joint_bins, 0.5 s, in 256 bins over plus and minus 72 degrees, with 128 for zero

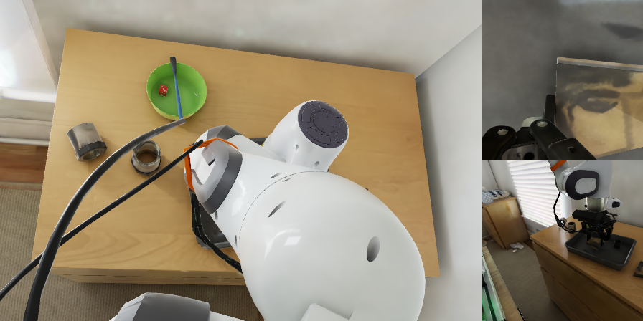R joints -18 29 -3 -126 4 156 -33, 509 -202 36, -1 0 -100, -12 99 0, 66. Camera 287 4 850, 32 -20 -93, 4 -97 23

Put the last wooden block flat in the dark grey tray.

127 132 129 129 128 131 127 77
